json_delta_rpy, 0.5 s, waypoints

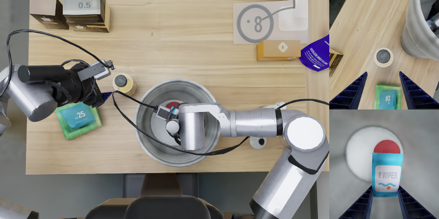R 292 -109 133, 8 3 -100, 92 -38 6, 46. L 406 154 293, 21 -46 -86, -91 -42 0, 67. Camera 278 -12 1111, 5 -2 -100, -1 -100 2

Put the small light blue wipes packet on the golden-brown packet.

{"right": {"position": {"x": 0.6, "y": -10.1, "z": 174.1}, "rotation": {"roll": 0.2, "pitch": -0.4, "yaw": -10.1}, "grip": 0.38}, "left": {"position": {"x": 0.0, "y": 0.1, "z": 0.0}}}
